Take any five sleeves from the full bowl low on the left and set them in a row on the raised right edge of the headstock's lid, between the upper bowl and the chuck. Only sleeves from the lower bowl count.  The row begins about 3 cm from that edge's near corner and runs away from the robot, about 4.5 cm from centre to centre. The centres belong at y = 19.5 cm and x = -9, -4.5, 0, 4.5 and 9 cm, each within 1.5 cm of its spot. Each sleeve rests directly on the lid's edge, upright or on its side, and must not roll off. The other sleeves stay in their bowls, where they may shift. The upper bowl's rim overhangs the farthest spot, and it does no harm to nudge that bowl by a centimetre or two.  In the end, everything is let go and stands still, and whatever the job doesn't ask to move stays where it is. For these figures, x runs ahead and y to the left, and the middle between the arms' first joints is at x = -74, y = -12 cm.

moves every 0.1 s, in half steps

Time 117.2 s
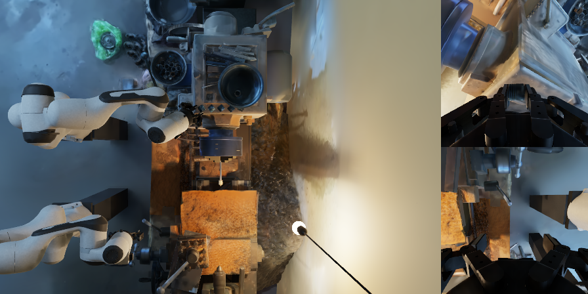C592 R406917152495600501400495502085e292829153 L486911291545582536438499579024e347824278

L496498501
L496500501
L496500501
L496500501
L496500501
L496500501
L496500501
L496500501
L496500501500500502514
L496500501500500502512
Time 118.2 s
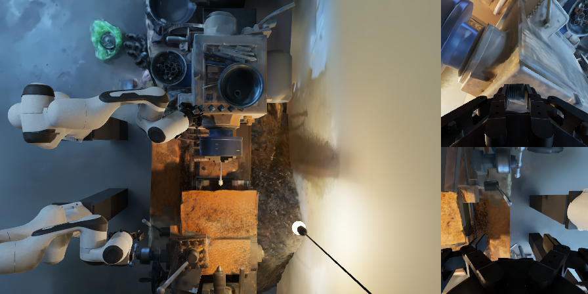C592 R406917152495600501400495502085e292829153 L486911291545582536438499578024e347824278

L496500501500502502512
L496500501500502502505
L496500501
L496500501
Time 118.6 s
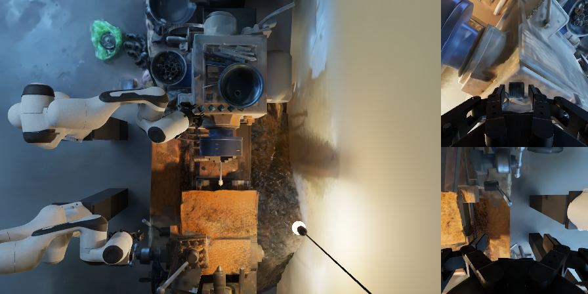C592 R406917152495600501400495502085e292829153 L486911291544582536438499579036e347824278

L496500501
L496500501
L496500501
L496500501
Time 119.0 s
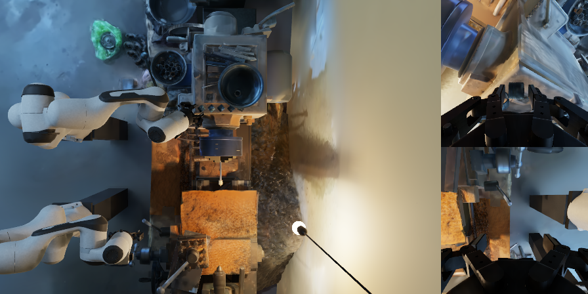C592 R406917152495600501400495502085e292829153 L486911291544582536439499579036e347824278

hold
L491482496
L488464490
L488428480505496493540
L492398471508492488540
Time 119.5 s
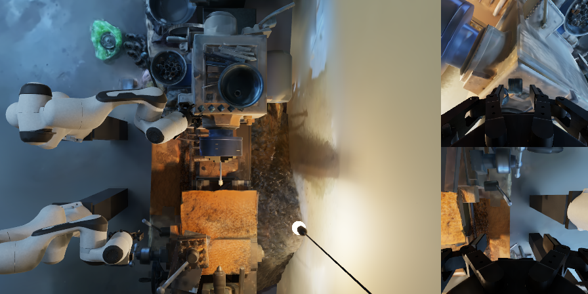C592 R406917152495600501400495502085e292829153 L485906290544582536438498579044e344824279

L508384468513488483540
L525382469516486479537
L527420481513488483528
L525458491510490488519
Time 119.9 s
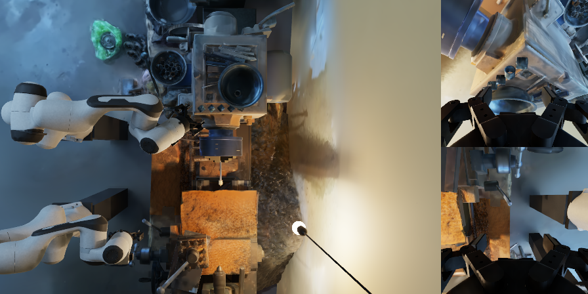C592 R406917152495600501400495502085e292829153 L485891285548577542435499576078e339823279

L520486500507492493511
L517498505505494495500
L517498505505496495500
L519498503505496495500
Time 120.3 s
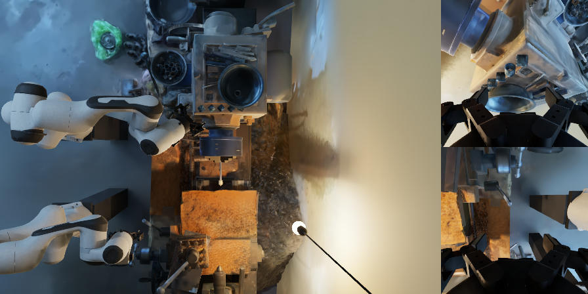C592 R406917152495600501400495502085e292829153 L485890285548576543434499575085e340823279

L516498501505496495500
L514500499
L510500498
L504498499
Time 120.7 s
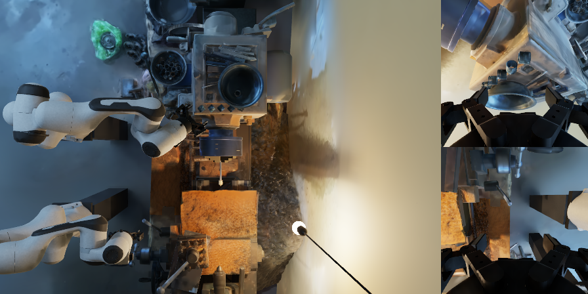C592 R406917152495600501400495502085e292829153 L487890285549574545433499574085e341823278

L500498502
L498498502
hold
hold
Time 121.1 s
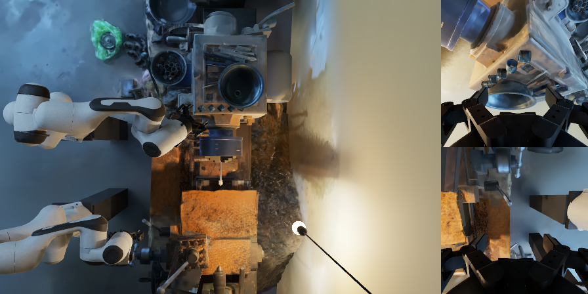C592 R406917152495600501400495502085e292829153 L488890285549574546433499574085e342823278

hold
hold
hold
hold
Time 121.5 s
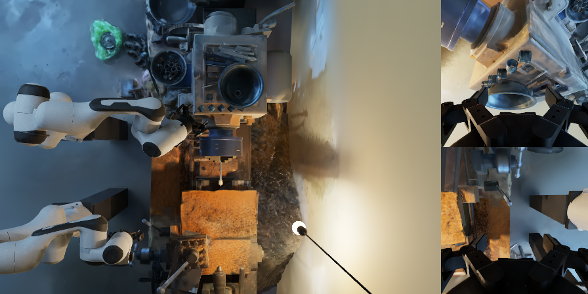C592 R406917152495600501400495502085e292829153 L488890285549574546433499574085e342823278

hold
hold
hold
hold
